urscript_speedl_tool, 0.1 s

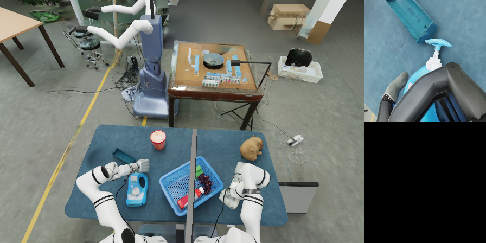R 370 1113 471, -9 97 21, 51 -14 85, 65, tips 0 81 136, -11 135 157, -15 76 85, -31 80 76, -49 80 72. L -269 1181 524, -52 84 16, 84 46 30, 53, tips 5 85 130, 21 131 142, 24 82 98, 35 81 74, 51 81 66. Camera 1266, 2 79 62, 100 -3 0

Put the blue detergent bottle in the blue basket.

speedl(in_tool([0.000, 0.000, 0.000, 0.00, 0.00, 0.00]), a=5) # right
rq_move(77) # right
set_thumb([0.000, 0.000, 0.000]) # right
set_index([0.000, 0.000, 0.000]) # right
set_middle([0.000, 0.000, 0.000]) # right
set_ring([0.000, 0.000, 0.000]) # right
set_little([0.000, 0.000, 0.000]) # right
speedl(in_tool([-0.001, 0.022, 0.007, 0.01, 0.03, 0.13]), a=5) # left
rq_move(123) # left
set_thumb([0.000, 0.000, 0.000]) # left
set_index([0.000, 0.000, 0.000]) # left
set_middle([0.000, 0.000, 0.000]) # left
set_ring([0.000, 0.000, 0.000]) # left
set_little([0.000, 0.000, 0.000]) # left
